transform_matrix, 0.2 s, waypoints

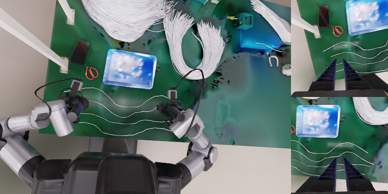R 317 -255 215, 33 7 -94, 7 -100 -5, 22. L 306 201 215, 34 -5 -94, -17 -98 -1, 23. Camera 298 32 1126, 5 -19 -98, 10 -98 20
right matrix: 0.940 0.075 0.334 0.317 0.054 -0.996 0.071 -0.255 0.338 -0.048 -0.940 0.215; gripper: 0.022
left matrix: 0.924 -0.174 0.340 0.306 -0.166 -0.985 -0.050 0.201 0.343 -0.010 -0.939 0.215; gripper: 0.023

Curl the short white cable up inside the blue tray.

right matrix: 0.985 0.031 0.170 0.282 0.026 -0.999 0.035 -0.271 0.171 -0.030 -0.985 0.217
left matrix: 0.965 -0.198 0.170 0.269 -0.197 -0.980 -0.023 0.193 0.171 -0.011 -0.985 0.218; gripper: 0.022
